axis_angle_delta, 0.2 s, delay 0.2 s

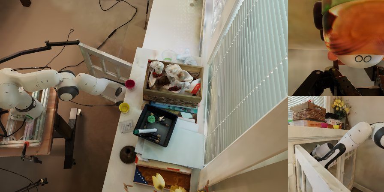R 914 18 -308, 85 -7 -52, 9 100 0, 50. Camera 759 -647 1150, 2 45 -89, 100 -4 1

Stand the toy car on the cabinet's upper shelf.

position: 0.0 0.1 -1.6; rotation: -0.01 -0.79 -0.61 0.2; gripper: 1.0
